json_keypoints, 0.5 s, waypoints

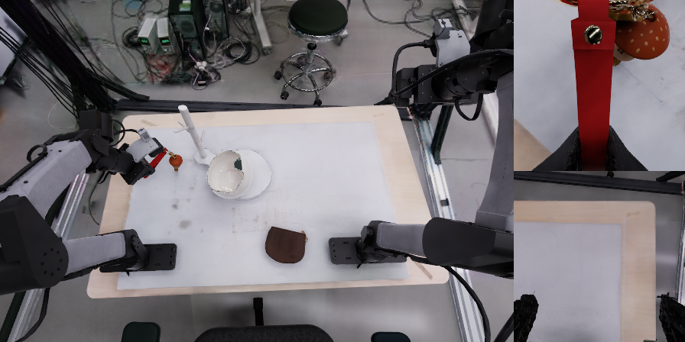R 275 -353 315, 47 1 -88, 0 -100 -1, 94. L 242 297 64, 21 -26 -94, -76 -65 1, 17. Camera -70 -19 737, 40 0 -92, -3 -100 -1
{"right": {"points": [219.4, -353.8, 421.4, 275.2, -296.2, 315.5, 275.4, -410.2, 315.0]}, "left": {"points": [216.1, 328.1, 176.7, 228.0, 285.3, 63.7, 255.7, 309.2, 63.5]}}

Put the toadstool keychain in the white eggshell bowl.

{"right": {"points": [219.3, -353.8, 421.5, 275.1, -296.1, 315.6, 275.4, -410.1, 315.0]}, "left": {"points": [221.9, 341.2, 142.9, 235.6, 295.1, 31.7, 261.8, 316.9, 31.1]}}
